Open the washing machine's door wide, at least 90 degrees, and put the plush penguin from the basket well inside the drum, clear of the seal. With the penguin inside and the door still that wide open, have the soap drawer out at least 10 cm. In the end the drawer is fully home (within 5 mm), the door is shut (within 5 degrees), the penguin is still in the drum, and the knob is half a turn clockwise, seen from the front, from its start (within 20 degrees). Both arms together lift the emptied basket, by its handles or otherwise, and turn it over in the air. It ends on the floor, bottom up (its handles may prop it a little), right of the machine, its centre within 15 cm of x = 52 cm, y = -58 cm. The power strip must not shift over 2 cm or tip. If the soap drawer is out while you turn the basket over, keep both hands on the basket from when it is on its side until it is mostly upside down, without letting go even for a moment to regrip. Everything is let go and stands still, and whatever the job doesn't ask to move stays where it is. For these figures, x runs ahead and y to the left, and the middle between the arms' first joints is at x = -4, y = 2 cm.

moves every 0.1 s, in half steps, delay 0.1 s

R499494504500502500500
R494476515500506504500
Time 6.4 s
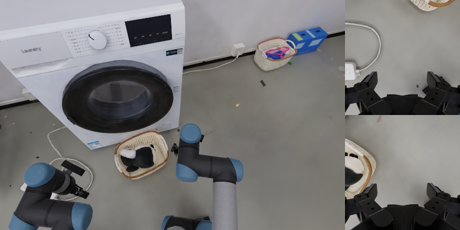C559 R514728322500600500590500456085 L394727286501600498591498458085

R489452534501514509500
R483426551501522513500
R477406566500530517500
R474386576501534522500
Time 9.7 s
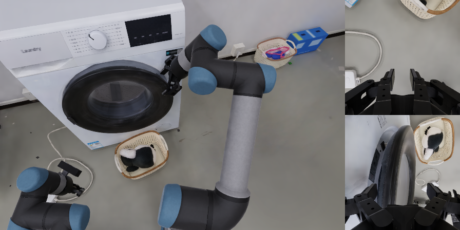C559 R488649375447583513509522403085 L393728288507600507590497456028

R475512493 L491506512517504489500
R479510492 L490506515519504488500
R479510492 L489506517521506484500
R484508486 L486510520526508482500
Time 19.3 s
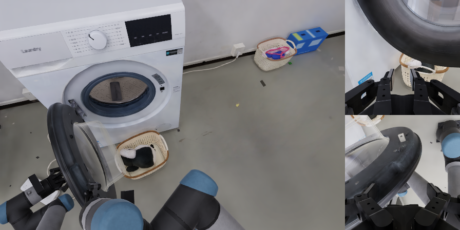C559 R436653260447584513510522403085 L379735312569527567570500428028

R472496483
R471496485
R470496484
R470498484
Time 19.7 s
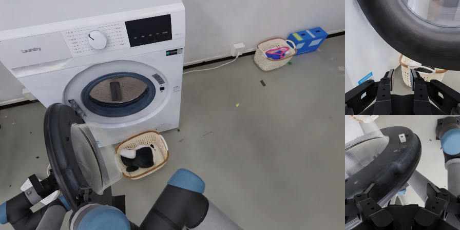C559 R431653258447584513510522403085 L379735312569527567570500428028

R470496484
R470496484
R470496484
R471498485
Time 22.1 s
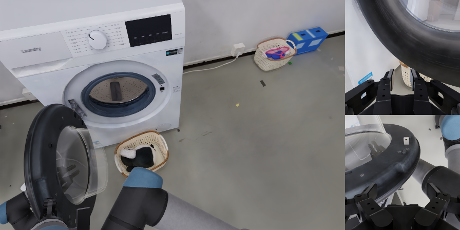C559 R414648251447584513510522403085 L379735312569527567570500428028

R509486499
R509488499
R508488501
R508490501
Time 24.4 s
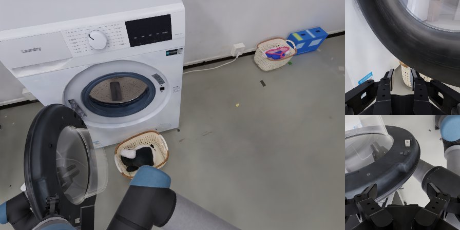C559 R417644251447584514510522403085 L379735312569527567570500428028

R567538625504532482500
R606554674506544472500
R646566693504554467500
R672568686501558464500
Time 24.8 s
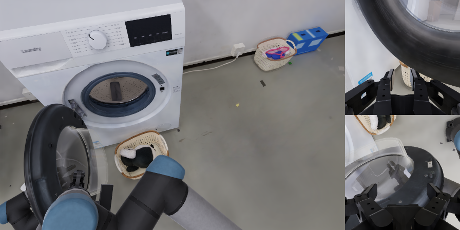C559 R430651274461589525493525403085 L379735312569527567570500428028

R686568659498556465500
R679558622495550468500
R650548584493540474500
R600530548494526483500
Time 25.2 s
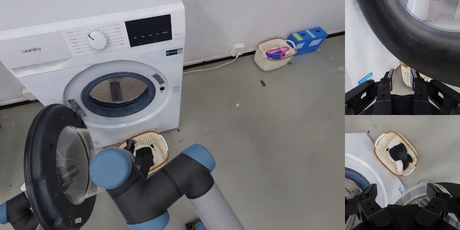C559 R462662301490594532467528410085 L379735312569527567570500428028

R546516519496512492500
R513506505
R502504501
hold
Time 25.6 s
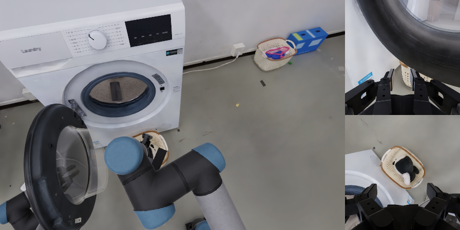C559 R471664305498595531461528412085 L379735312569527567570500428028

hold
hold
R487516517498498499500
R454560560493494497500
R412626615486490497500
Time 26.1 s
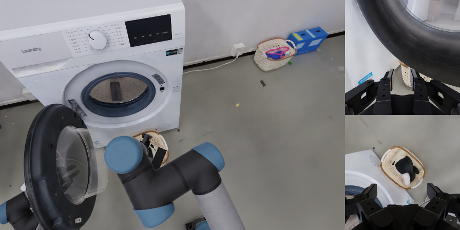C559 R470666307498595530461527412085 L379735312569527567570500428028

R378698655478488496500
R413648606484492498500
R412682604480490497500
R409726601478486496500
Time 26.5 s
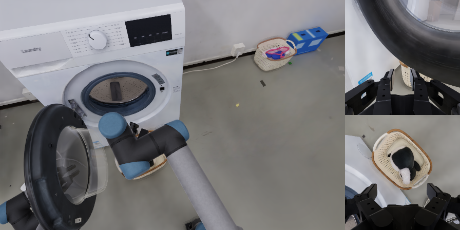C559 R453693329498598520467518407085 L379735312569527567570500428028

R420704588480488497500
R436704562482490497500
R445708544482490497500
R443748543478488496500
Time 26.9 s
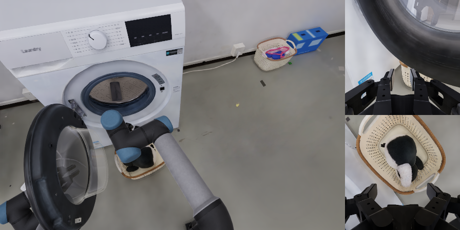C559 R440730343499600508473508404085 L379735312569527567570500428028

R465664519485492499500
R483576504494496500500
R492522499
R497504497
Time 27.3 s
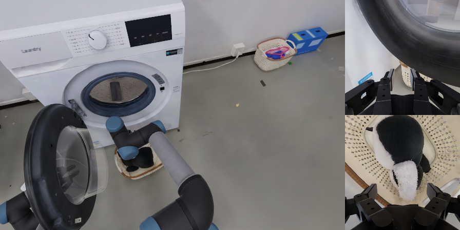C559 R435757347500600500478500403085 L379735312569527567570500428028

R497504497
R497504497
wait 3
R501512498500498500492
R502524494500494500492
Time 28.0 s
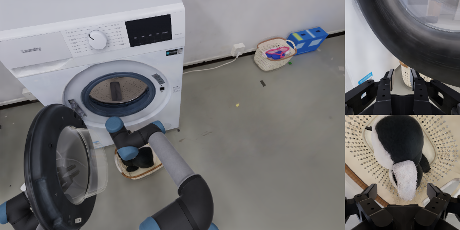C559 R435757347500600500478500402084 L379735312569527567570500428028

R503532493500492500493
R503534493500490500500
R503534493500492500500
R505532493500492500500
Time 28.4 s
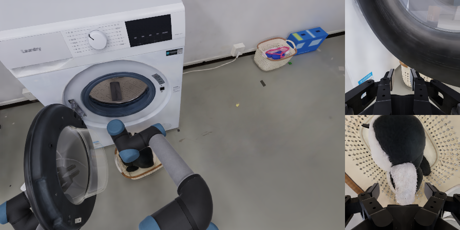C559 R435763346500600500483500401077 L379735312569527567570500428028

R502530494
R501530496
R501526498
R502524501
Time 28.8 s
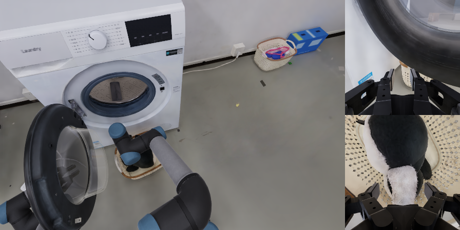C559 R435768345500600500486500401077 L379735312569527567570500428028

R500524500
R500522500
R502520501
R502518501
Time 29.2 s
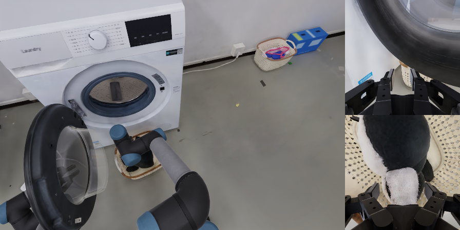C559 R435772345500600500486500401077 L379735312569527567570500428028

R502518501
R502514501
R502508501
R502504501
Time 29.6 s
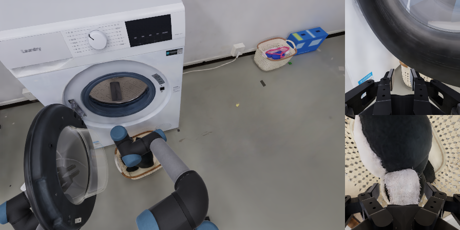C559 R435775345500600500486500401077 L379735312569527567570500428028

R502502501500500500460
R501502503500500500460
R501500503500500500460
R499500502500500500460
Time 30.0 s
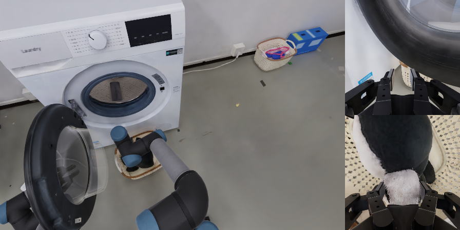C559 R435775345500600500486500401052 L379735312569527567570500428028

R500500500500500500460
R502500501500500500460
R502500501498500499460
R500500500498500499460
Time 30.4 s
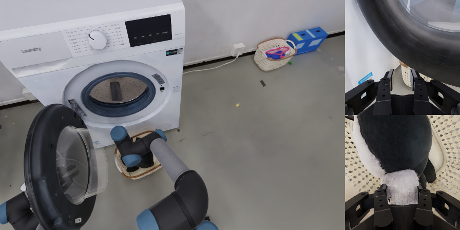C559 R435775345500600500486500401041 L379735312569527567570500428028

hold
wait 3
R501490498
R501478498
R500466500
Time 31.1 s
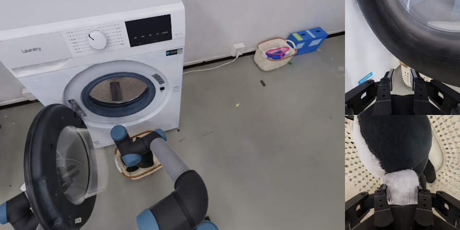C559 R435774345500600499486500401041 L379735312569527567570500428028

R499462502
R499470502
R499482502
R499490502
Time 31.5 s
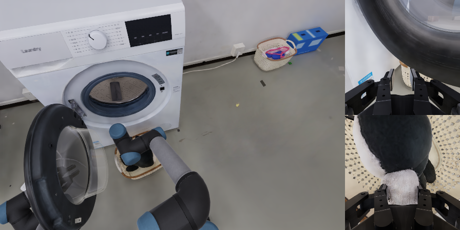C559 R436770345501600499486499401041 L379735312569527567570500428028

R499490504
R499490504
R499494502
hold
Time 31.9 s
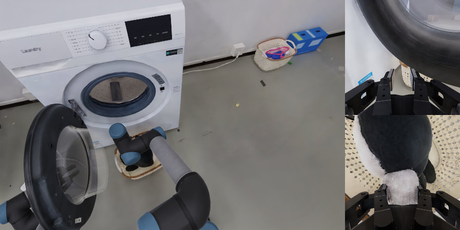C559 R435769345501600499486499401041 L379735312569527567570500428028

hold
R499478504
R494422511
R493352512
